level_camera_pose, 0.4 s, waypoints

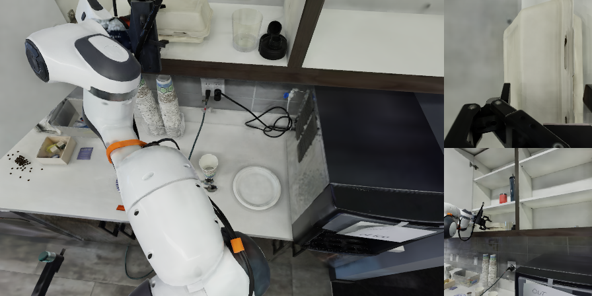R -153 355 625, 44 29 85, -3 95 -30, 81. Camera 1080, 0 84 55, 100 0 0
R462589406544529585497595470081

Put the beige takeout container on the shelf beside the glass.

R453583388544529585497595469081
